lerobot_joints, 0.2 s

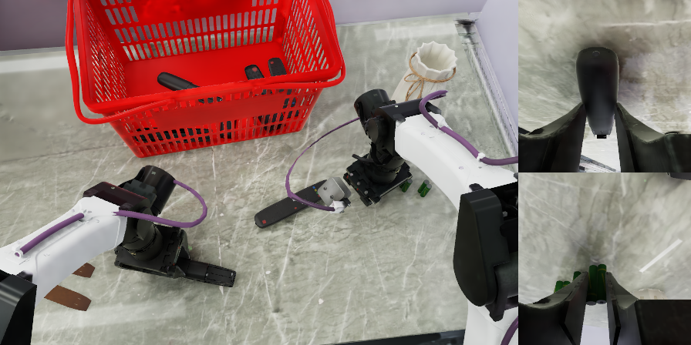R joints 14 121 90 -59 0 -109, 402 -240 35, -1 0 -100, 84 54 -1, 19. L joints -23 101 57 -46 4 -100, 251 145 22, -1 -6 -100, 97 -24 0, 32. Camera 14 0 870, 44 0 -90, -1 -100 0
{"right_j1.pos": 14.1, "right_j2.pos": 121.3, "right_j3.pos": 89.9, "right_j4.pos": -59.4, "right_j5.pos": -0.1, "right_j6.pos": -108.9, "right_grip.pos": 20, "left_j1.pos": -23.4, "left_j2.pos": 100.8, "left_j3.pos": 57.2, "left_j4.pos": -46.3, "left_j5.pos": 3.5, "left_j6.pos": -99.8, "left_grip.pos": 34}

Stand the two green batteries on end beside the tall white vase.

{"right_j1.pos": 14.2, "right_j2.pos": 122.0, "right_j3.pos": 88.6, "right_j4.pos": -57.1, "right_j5.pos": 0.1, "right_j6.pos": -108.7, "right_grip.pos": 14, "left_j1.pos": -24.0, "left_j2.pos": 100.9, "left_j3.pos": 57.7, "left_j4.pos": -46.8, "left_j5.pos": 1.3, "left_j6.pos": -100.3, "left_grip.pos": 0}
